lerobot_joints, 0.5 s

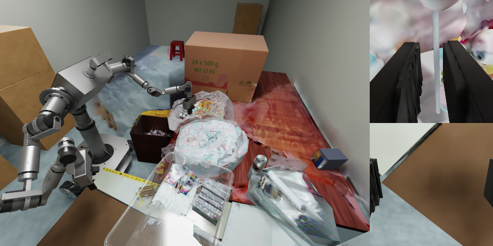R joints 158 -21 -64 -112 87 141 6, 259 -484 207, -5 5 -100, 62 -78 -7, 72. L joints -30 87 -130 -46 44 103 33, 570 411 54, 5 5 -100, -41 -91 -6, 14. Camera 814 -802 968, -18 74 -65, 97 24 1
{"right_j1.pos": 158.4, "right_j2.pos": -21.1, "right_j3.pos": -64.1, "right_j4.pos": -111.7, "right_j5.pos": 86.8, "right_j6.pos": 141.4, "right_j7.pos": 6.5, "right_grip.pos": 100, "left_j1.pos": -29.7, "left_j2.pos": 86.8, "left_j3.pos": -130.0, "left_j4.pos": -46.4, "left_j5.pos": 43.9, "left_j6.pos": 103.5, "left_j7.pos": 32.5, "left_grip.pos": 20}

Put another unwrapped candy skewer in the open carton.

{"right_j1.pos": 158.4, "right_j2.pos": -21.1, "right_j3.pos": -64.1, "right_j4.pos": -111.7, "right_j5.pos": 86.8, "right_j6.pos": 141.4, "right_j7.pos": 6.5, "right_grip.pos": 100, "left_j1.pos": -29.4, "left_j2.pos": 88.4, "left_j3.pos": -128.9, "left_j4.pos": -52.7, "left_j5.pos": 44.7, "left_j6.pos": 108.6, "left_j7.pos": 34.9, "left_grip.pos": 21}
